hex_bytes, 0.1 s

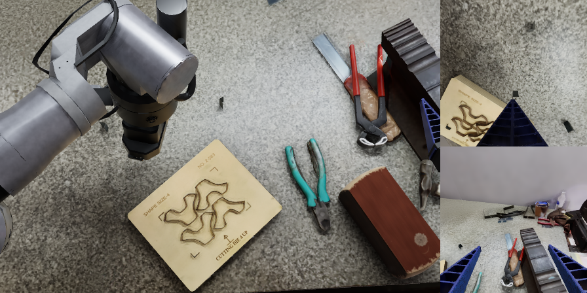R 313 563 251, -30 28 91, 95 3 31, 103. L -111 751 247, -12 99 -6, 19 8 98, 1. Camera 819, 0 95 30, 100 0 0

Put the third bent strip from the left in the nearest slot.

80080080080080080000078B7FF7D17B17DA9F9FFF
